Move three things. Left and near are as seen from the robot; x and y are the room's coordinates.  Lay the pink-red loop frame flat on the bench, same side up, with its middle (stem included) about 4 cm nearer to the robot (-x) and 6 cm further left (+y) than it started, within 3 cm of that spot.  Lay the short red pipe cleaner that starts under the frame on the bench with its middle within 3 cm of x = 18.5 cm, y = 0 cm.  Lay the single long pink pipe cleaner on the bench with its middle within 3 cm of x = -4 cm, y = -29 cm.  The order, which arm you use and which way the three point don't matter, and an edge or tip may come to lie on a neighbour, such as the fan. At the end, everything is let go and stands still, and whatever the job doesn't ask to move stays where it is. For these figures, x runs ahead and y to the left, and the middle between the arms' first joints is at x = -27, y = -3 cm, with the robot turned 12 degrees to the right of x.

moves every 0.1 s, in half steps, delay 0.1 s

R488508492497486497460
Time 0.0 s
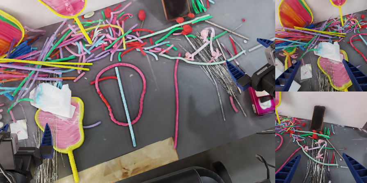C580 R573709312455557569583499556102e622657201 L427715263500559581600499500102e470673156

R476516484492472493460
R463526478487450487460
R452530474486434485460
R455530477488426479466
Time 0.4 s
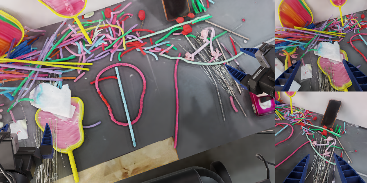C580 R566714306440566546560499580043e629653214 L427715263500559581600499500102e470673156

R457528478489422475481
R458526480492422472494
R457524482496422473500
R455522483500420475500
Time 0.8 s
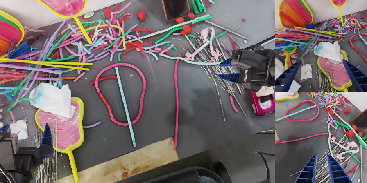C580 R558721299439579505507499600024e629649239 L427715263500559581600499500102e470673156

R456520486504420474500
R456520486509420473500
R453520483510420476500
R452522480513418479500e431480585
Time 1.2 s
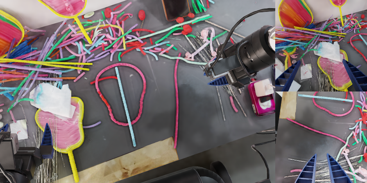C580 R551726295462590478450500587024e617648260 L427715263500559581600499500102e470673156

R454524481517418480500e432476575
R462528480521420480500
R457530478522420484500
R454534475522424490500
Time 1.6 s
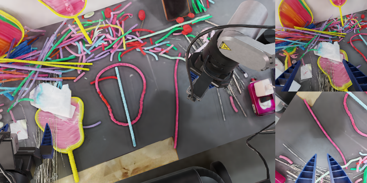C580 R543733291489597477411500545024e604647271 L427715263500559581600499500102e470673156

R457536478521430494500e449490528
R463536478518442495500e460486527
R473534487518452497500
R475530486509472499500
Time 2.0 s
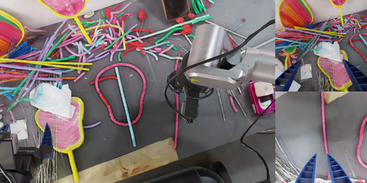C580 R536740287499599489400500504024e595647275 L427715263500559581600499500102e470673156

R480528485503488499500
R487516496e483494507
R494504498e493488510
R500496506
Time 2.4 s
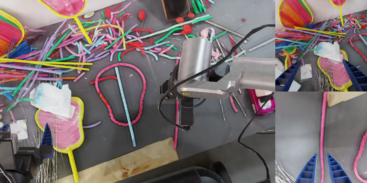C580 R533744285500599490400500499024e591648275 L427715263500559581600499500102e470673156

R501498504
hold
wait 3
R500504500
R500510500
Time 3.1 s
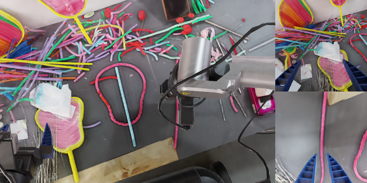C580 R533744286500599490400500499024e591647276 L427715263500559581600499500102e470673156

R501512498
R499510496
R500512494e496492507
R500516494e494492506
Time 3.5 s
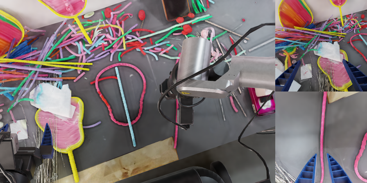C580 R533746285500599490400500499024e591647276 L427715263500559581600499500102e470673156

R503510503
R502510501
R497510497
R499510496
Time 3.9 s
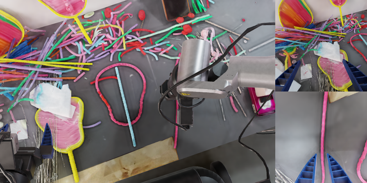C580 R533748286500600490400500499024e590647277 L427715263500559581600499500102e470673156

R499510496
R502510494
R502510494
R502510492
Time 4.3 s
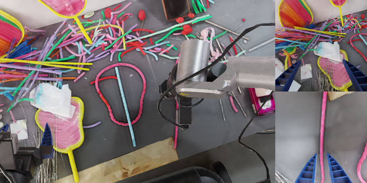C580 R533749287500600491400500498024e589647277 L427715263500559581600499500102e470673156

R501510492
R501512492e497498503
R502512492e497498503
R503506499
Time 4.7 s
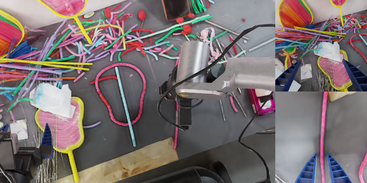C580 R533750285500599490400500498024e589647277 L427715263500559581600499500102e470673156

R500500500
hold
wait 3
R500502500500500500476
R500502500500500500476
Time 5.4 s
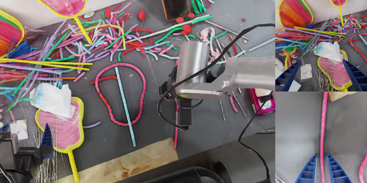C580 R533750286500599490400500499012e588647277 L427715263500559581600499500102e470673156

R501502498500500500488
hold
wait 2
R505498485500496500496
R509496473500492500496
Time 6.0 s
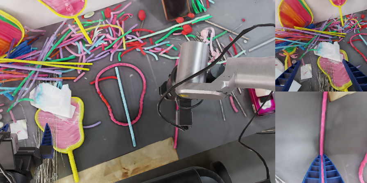C580 R533750285500600491400500497004e589647277 L427715263500559581600499500102e470673156

R523496455498476499496
R532496445498464499496
R548494467498456499496
R558490496498450499496
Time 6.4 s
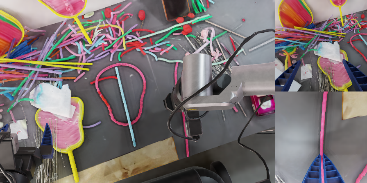C580 R538749277502599490404500473004e594645277 L427715263500559581600499500102e470673156

R561490520500452500496
R553488530500456500496
R545494531500466500496
R537500529502474501496
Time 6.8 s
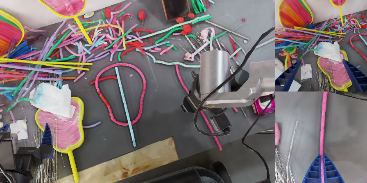C580 R550748281506599491417500444004e600640278 L427715263500559581600499500102e470673156

R527508521502488501496
R520510515
R510510507
R509510499
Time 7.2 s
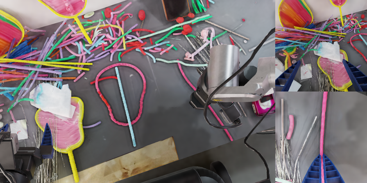C580 R554749285506600493421500439004e602638278 L427715263500559581600499500102e470673156

R503506497
R500504494
R499502496
R499502496
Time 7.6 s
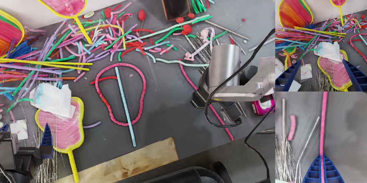C580 R554750285506600493421500439004e602639278 L427715263500559581600499500102e470673156

R499502496
R499502496
R499500496
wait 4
R499500504
R500498506500504500496
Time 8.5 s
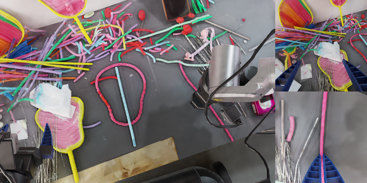C580 R554750285506599492420500439004e602639278 L427715263500559581600499500102e470673156

R501498511500506500496
R500500513500506500496
R500500513500506500496
R497500510
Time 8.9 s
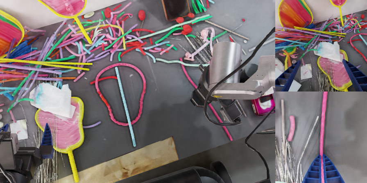C580 R555750286506599491418500443004e602639278 L427715263500559581600499500102e470673156

R498500506
R499500504
hold
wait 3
R497498501500500500514 L517506505496514501460
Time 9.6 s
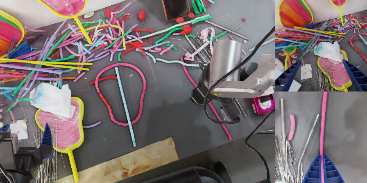C580 R555750287506599491418500443004e602639278 L427715263500559581600499500102e467673156

R497498501500500500512 L535510509489530501460
R497486503502500501509 L553516517482552503460e393484512
R499472504 L565520521477566505460e371480536
R498444508500500500505 L565522519475576513471
